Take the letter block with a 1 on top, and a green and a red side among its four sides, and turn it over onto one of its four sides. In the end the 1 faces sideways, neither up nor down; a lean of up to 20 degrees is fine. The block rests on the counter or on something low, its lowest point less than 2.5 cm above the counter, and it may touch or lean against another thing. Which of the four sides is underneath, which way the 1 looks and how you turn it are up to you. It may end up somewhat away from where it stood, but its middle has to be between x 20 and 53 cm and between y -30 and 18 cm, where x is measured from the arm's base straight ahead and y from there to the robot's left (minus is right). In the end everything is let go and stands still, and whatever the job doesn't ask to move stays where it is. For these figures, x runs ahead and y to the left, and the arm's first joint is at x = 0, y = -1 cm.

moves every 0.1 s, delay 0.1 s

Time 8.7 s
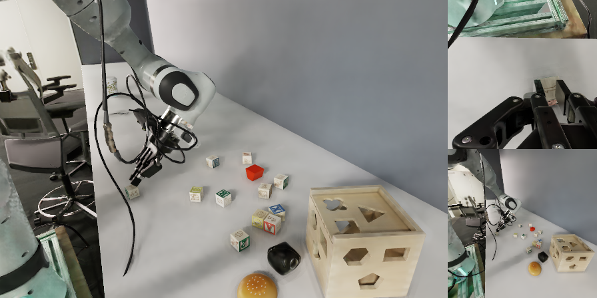C526 R432611422438571467453501588028e415484377

R499503506501486501540
R500504505501490501531
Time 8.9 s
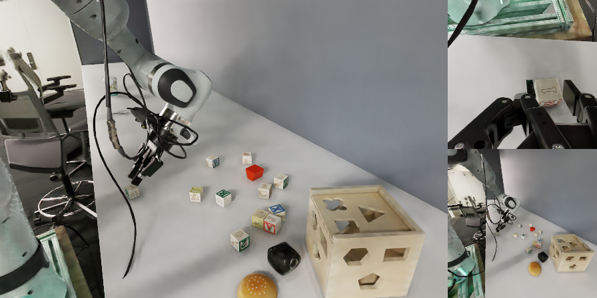C526 R431610422440571464449501586040e414484377

R501505503501493502523
R502506501501495502515
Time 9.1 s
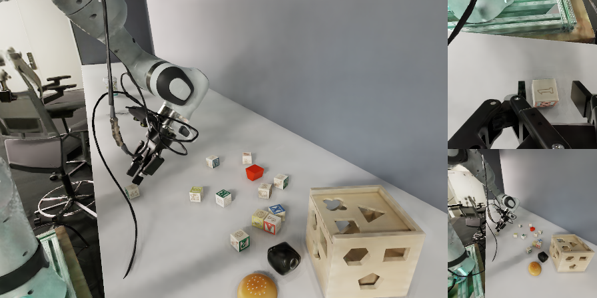C526 R431610423442572461445501584062e414484378

R503506500501496502506
R502506500500497502500
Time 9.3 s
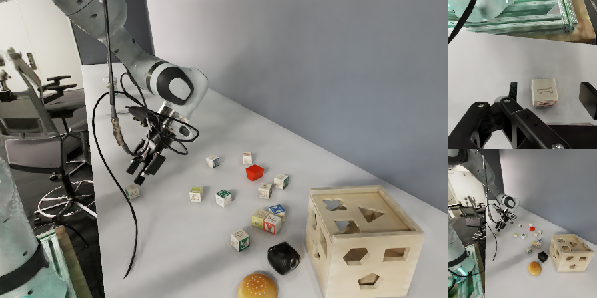C526 R431610423442572461445501583068e414484378

R502505501500497502500
R502505501500498502500
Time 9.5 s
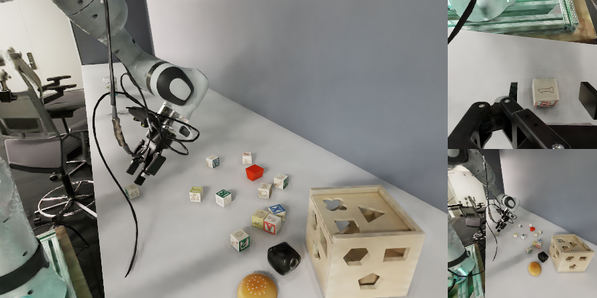C526 R431611423442571460444501583068e415485379

R502503501
R501502501
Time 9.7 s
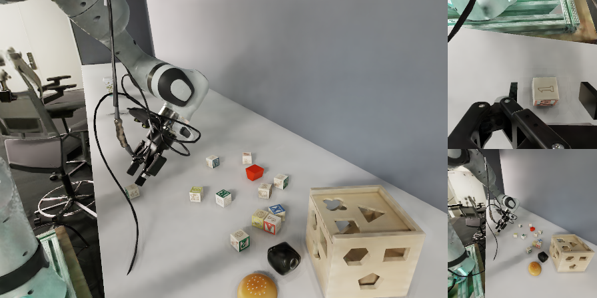C526 R431611423442571459443501582068e415485380

hold
hold
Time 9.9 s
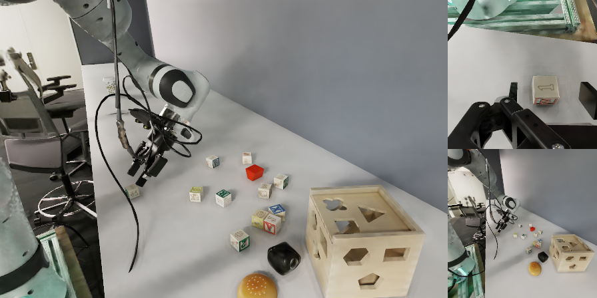C526 R431612423442570459443500582068e416485380

hold
hold
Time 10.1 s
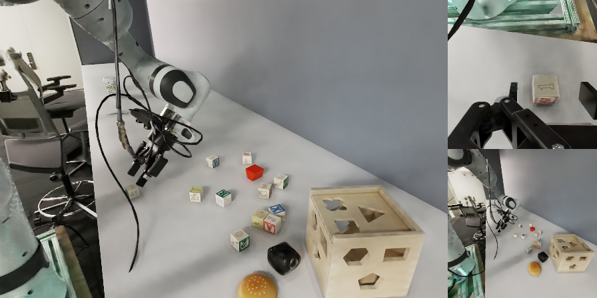C526 R432612423442570459443500582068e416486380

hold
hold
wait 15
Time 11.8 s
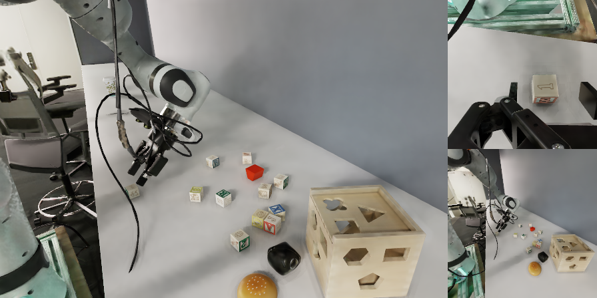C526 R432611423442570459443500582068e416485380

R499507499500499500500
R499513499500498499500
R498517499
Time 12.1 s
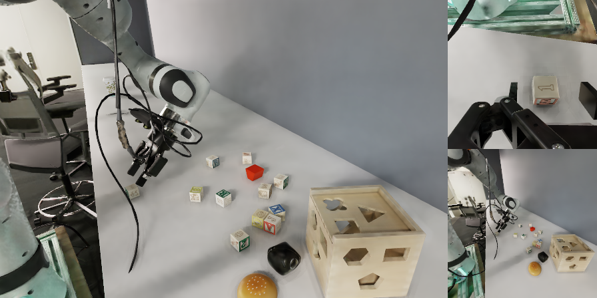C526 R431612423442570459443500582068e416485380

R498522499501497499500
R498522500
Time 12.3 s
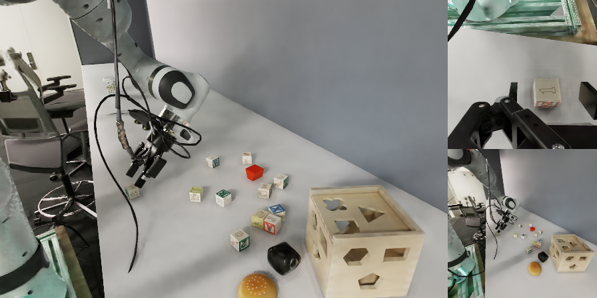C526 R430613422442570458442501582068e416485380

R498521500
R499518501
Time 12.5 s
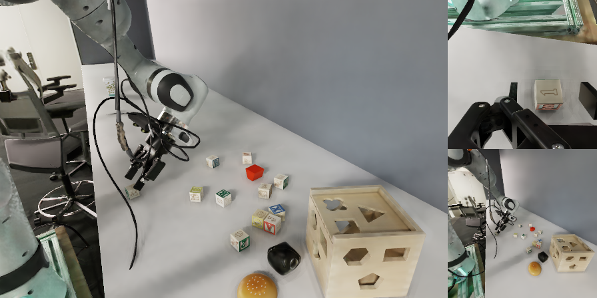C526 R429614421442570458442501582068e416486380

R501516502
R501515502
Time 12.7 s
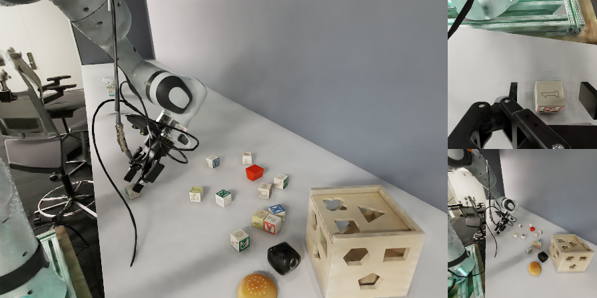C526 R429615421442570458442501581068e416486380

R501515503
R502513503502498499488
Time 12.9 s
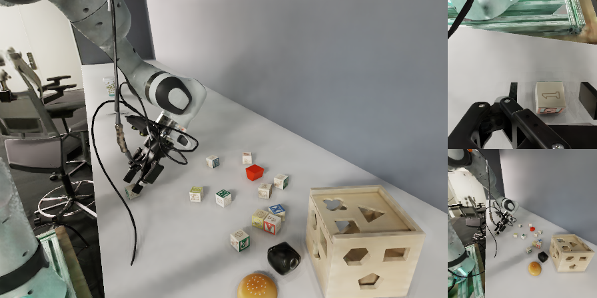C526 R428616421442570458442501581068e416486380

R503512504502498499488
R504511505502499499481
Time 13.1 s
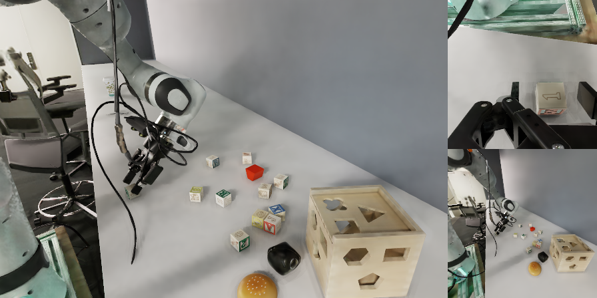C526 R428616420442570458442501581056e416486380

R504510505502499499490
R504510505502499499460
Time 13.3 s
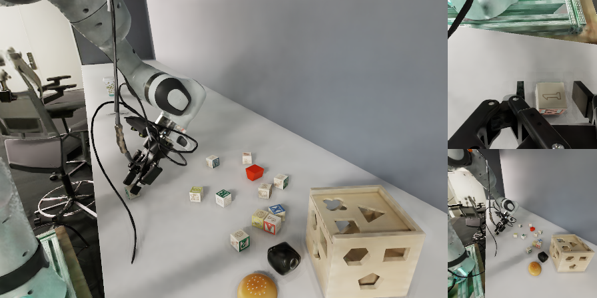C526 R428616420442570458442501581046e416486380

R504510505502499499460
R504510505502498499460
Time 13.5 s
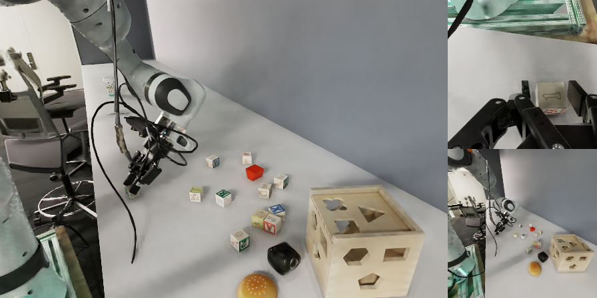C526 R429616421443570458442501582037e416486381

R503508504501498500462
R503502503501499500470
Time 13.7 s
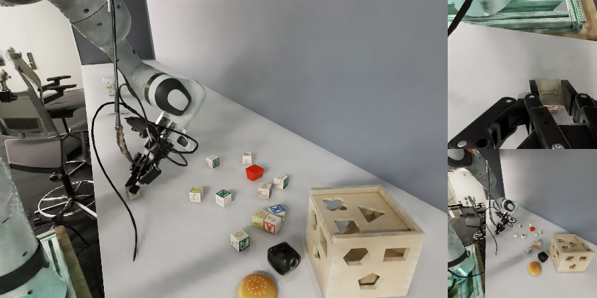C526 R429617421443571458442501581030e416486381

R503497503501499500470
R503488503501499500470
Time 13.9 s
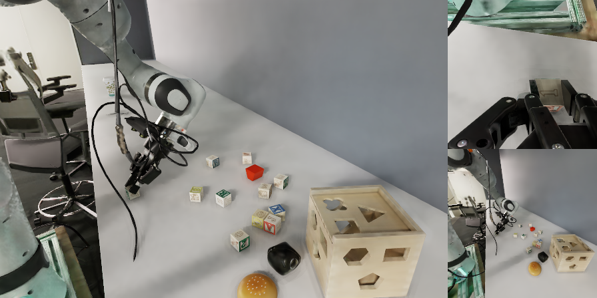C526 R429617421443571458441500581030e416486381

R503479503
R502479503
R501480502
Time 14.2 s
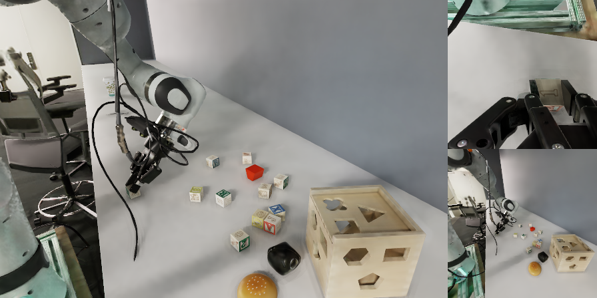C526 R429616422444572459441500581030e416485380

R500483500
R499486499
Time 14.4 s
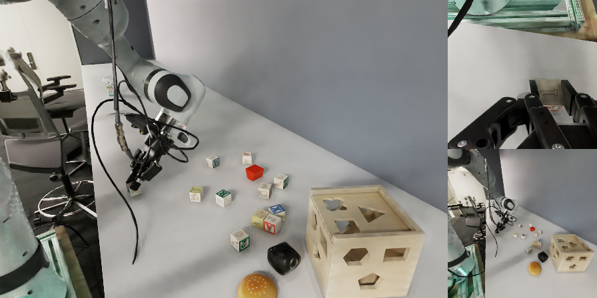C526 R429614422444572459441500581030e415485379

R500490499
R500494500
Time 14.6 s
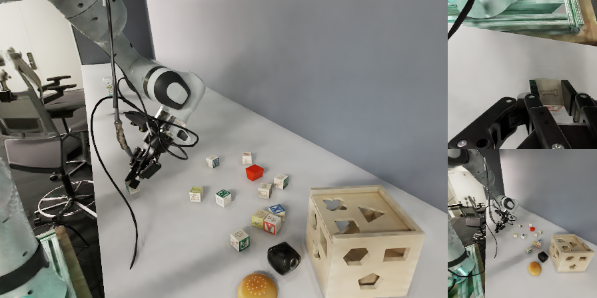C526 R429612422444572459441500581030e414484379

R501498500
hold
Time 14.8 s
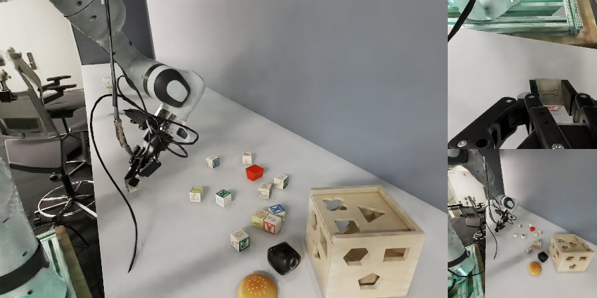C526 R429611422444571459441500581030e414484378

hold
hold
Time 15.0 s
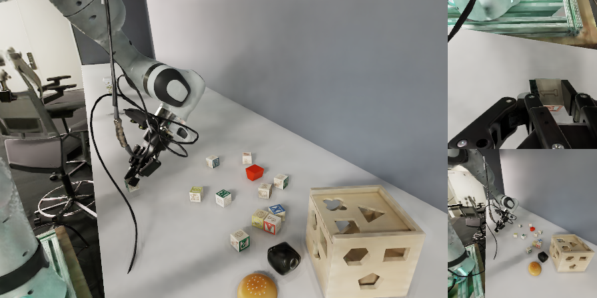C526 R429611422443571459441500581030e414484378

R501501500502503497490
R501501501504506494490
R504501503507510488490
R505502504510514483490
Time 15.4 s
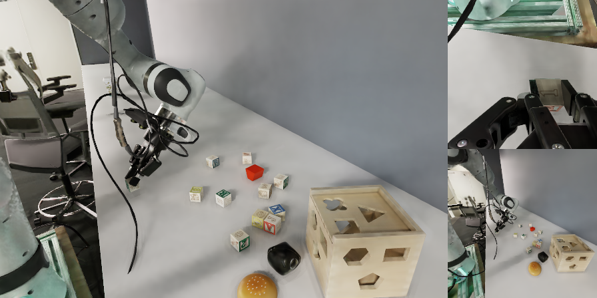C526 R431611422445574461442500582030e413483377

R505502506512517480490
R506501507513518478490
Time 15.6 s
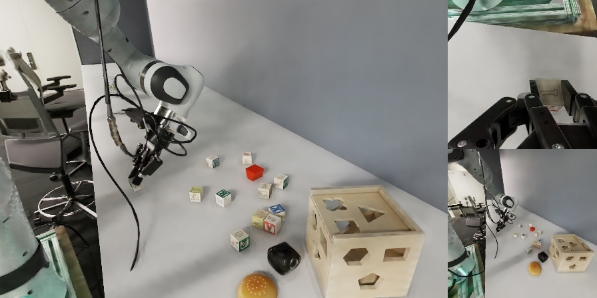C526 R432612424449580468447501585030e410482373

R509500508512519477490
R512500509511519477490
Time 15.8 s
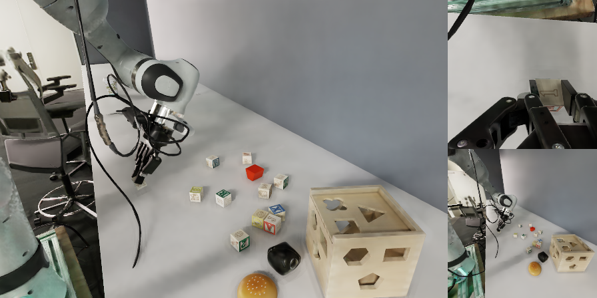C526 R435611426456586476453501588030e405480369

R514501512510519477490
R515501514510519477490
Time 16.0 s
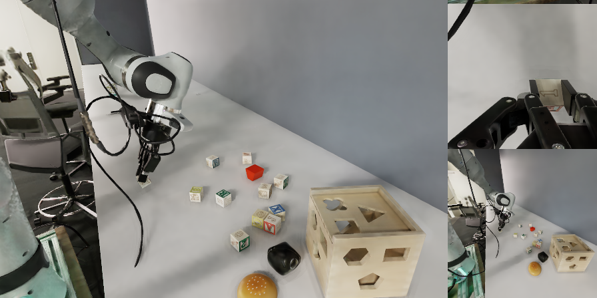C526 R438611427463592483461501592030e401478365

R517502516509519477490
R519502516508518476490
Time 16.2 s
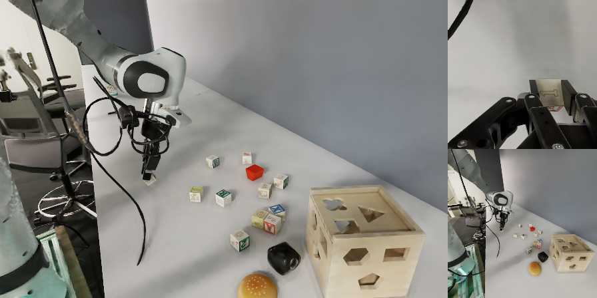C526 R441611430472596490469500595030e398478362

R521502516506518476490
R523502516505517475490
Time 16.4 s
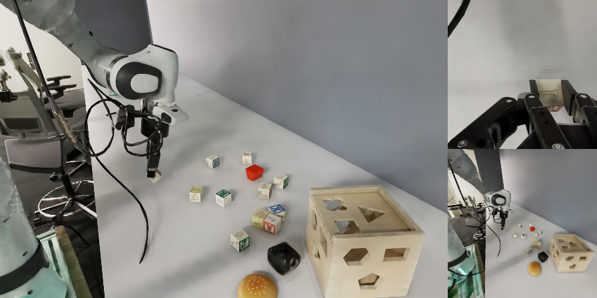C526 R444611433482598495476500597030e396477360

R524502516504517475490
R525502516504517475490
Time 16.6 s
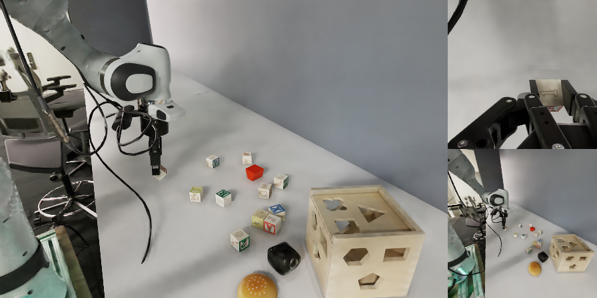C526 R448611436494600498484501599030e395477360

R525502515504517476490
R525503515503517476490
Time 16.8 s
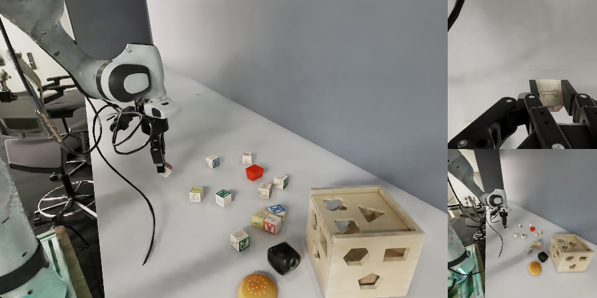C526 R452611439506600498491502600030e394477360

R523504515503517477490
R521507517502517477490
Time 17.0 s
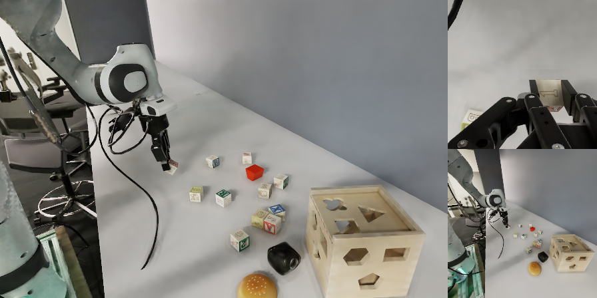C526 R456610441519598497499503600030e393477361

R518510518502517479490
R516512520502516479490
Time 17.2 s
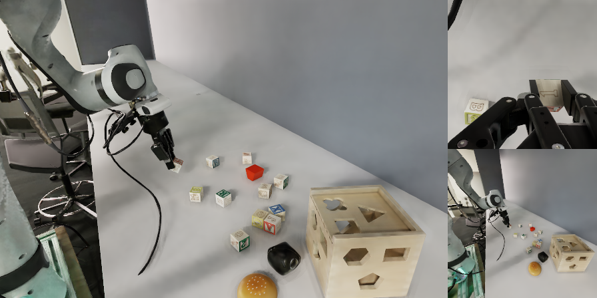C526 R459610441532595494508503600030e394477363

R514512522501516480490
R512513520499516481490
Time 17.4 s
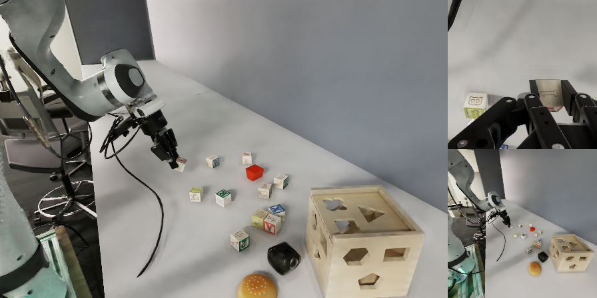C526 R462611443542590492515502599030e396478366

R508514517498517481490
R504515516497516481490
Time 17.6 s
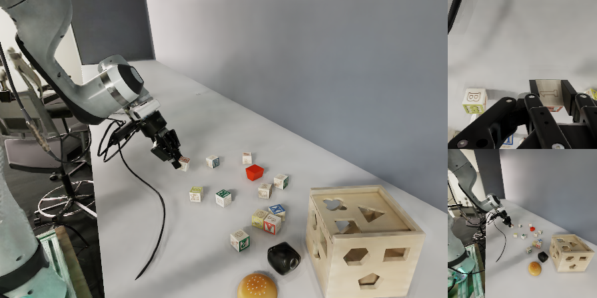C526 R464611444551585487523501597030e399479369

R500516514497515483490
R496517513497513485490
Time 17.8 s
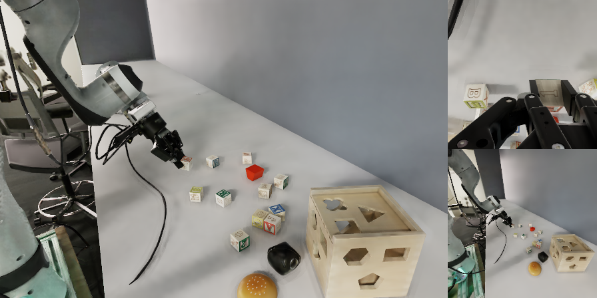C526 R466612445559578480531501595030e402480373

R494516512497510489490
R494516510498508492490
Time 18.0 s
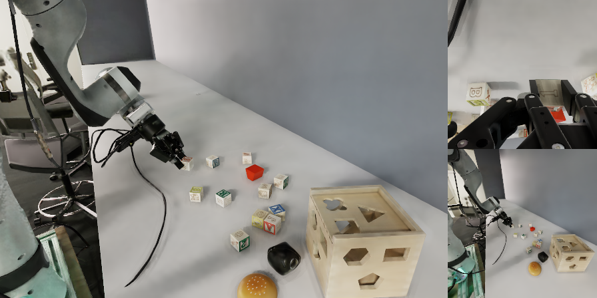C526 R466612446564573475536500593030e406482377

R494518509499505496490
R494519507500503499490
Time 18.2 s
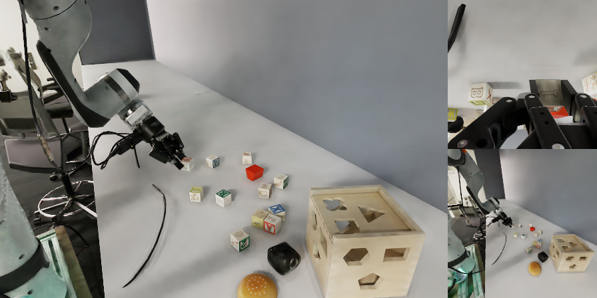C526 R466613446566570472540500592030e408483380

R493518506
R493518505
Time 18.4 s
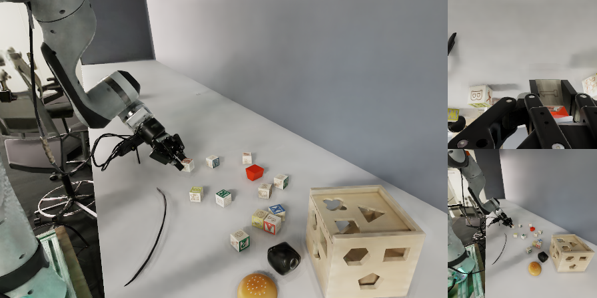C526 R466615447566569471541500591030e410484381

R493518505
R493517505
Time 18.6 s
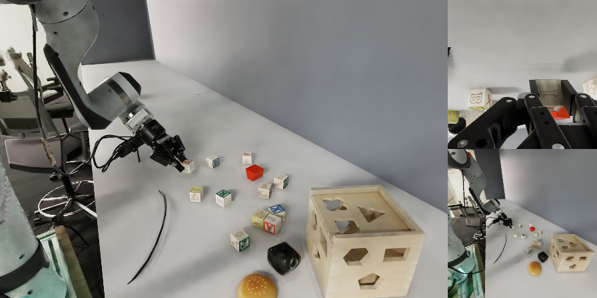C526 R466616447566569471541500591030e411485382

R492517504
R492516504
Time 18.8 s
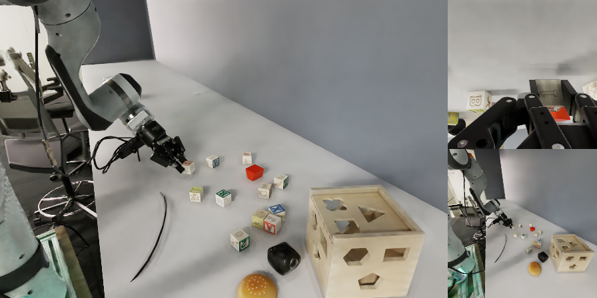C526 R466617447566569471541499591030e411485383

R493514504
R493512504
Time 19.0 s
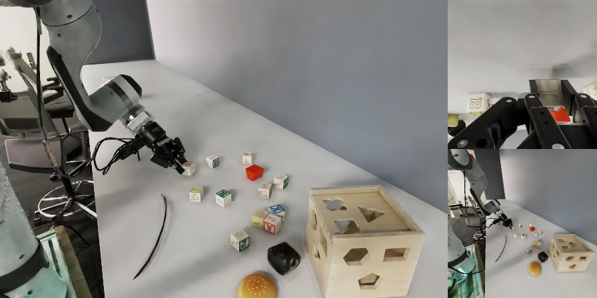C526 R466618447566569471541500591030e412485383

R493511504
R493510504
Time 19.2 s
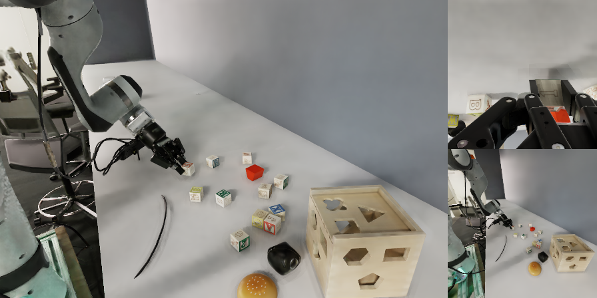C526 R466618447566569471541500591030e412485383

R493510504
R494509503
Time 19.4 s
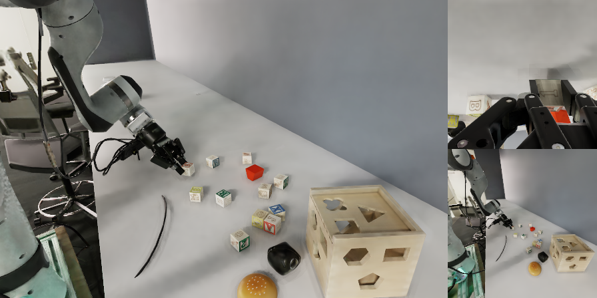C526 R465619447566570471541500591030e412486384

R495507503
R497504502
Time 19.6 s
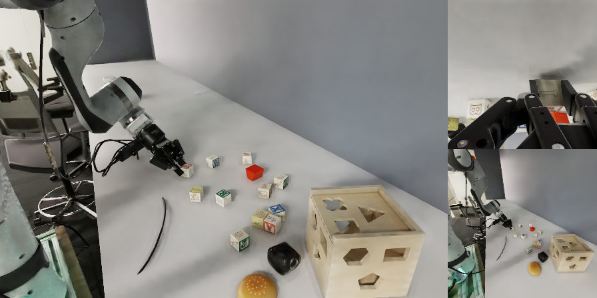C526 R464620447565570471541500591030e413486384

R499501502
hold
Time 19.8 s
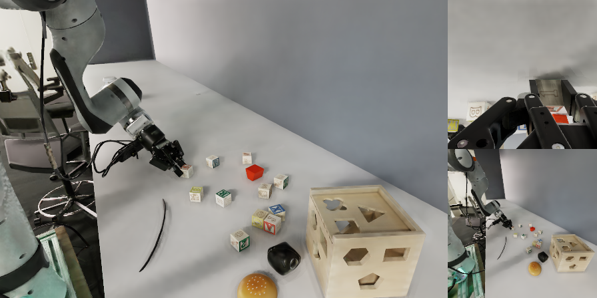C526 R464620448565570471541500591030e413486385

hold
R499498500500500500529
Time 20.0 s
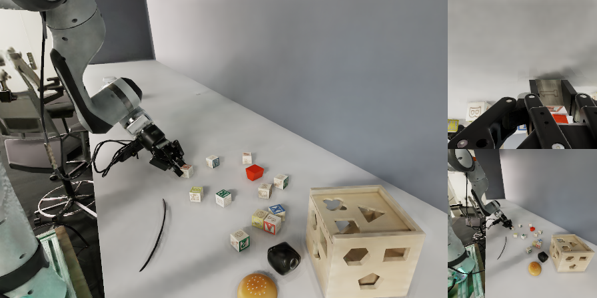C526 R464620448565570471541500591030e413486385

R499495500500500500529
R499494500500500500529
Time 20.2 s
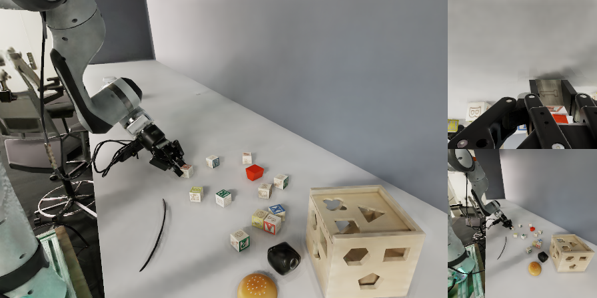C526 R464620448565570471541500591033e413486385

R499493500500500500522
R497488500500500500513
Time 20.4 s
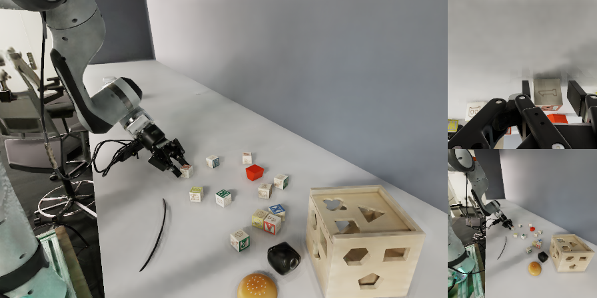C526 R464620448565570471541499591053e413486385

R495483500500500500505
R490471501
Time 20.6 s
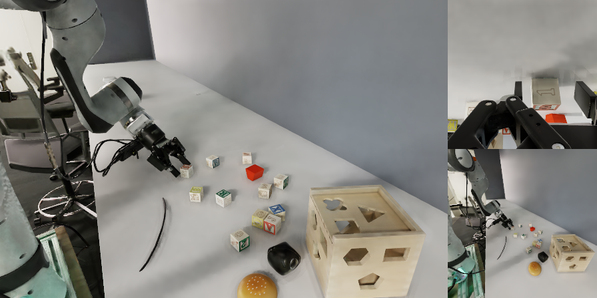C526 R464620449565570472541499591059e413486385

R487460500
R483447501499500500521
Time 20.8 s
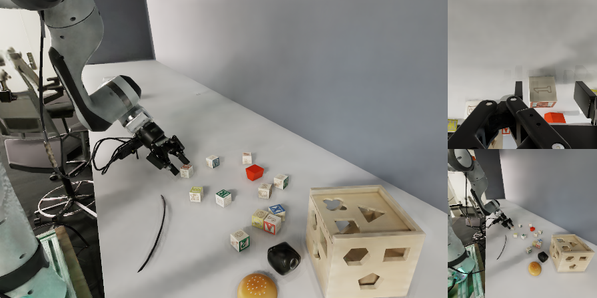C526 R463617450565571472541498591059e411485383

R482438500498499500521
R483440498498499500525
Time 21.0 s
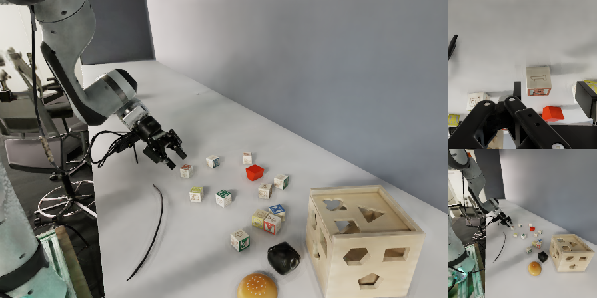C526 R460610452565571472541498591070e407483381

R485446496497499500517
R491462493497499500508
